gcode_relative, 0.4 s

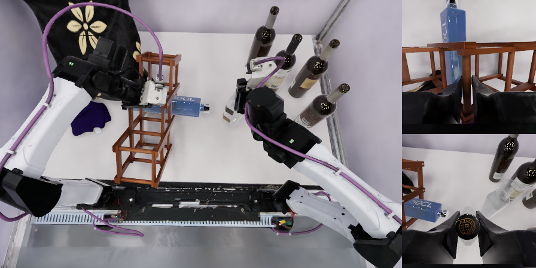R 301 -145 272, 94 12 -33, 12 -99 0, 28. L 281 138 219, 11 -59 -80, -97 11 -21, 12. Camera -32 -23 830, 33 0 -94, 1 -100 0

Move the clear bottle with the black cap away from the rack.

T1 G91 G1 X-1.5 Y1.5 Z-28.7 A-0.5 B7.1 C0.1 S0.0
T2 G91 G1 X0.0 Y0.0 Z0.0 A0.0 B0.0 C0.0 S0.0
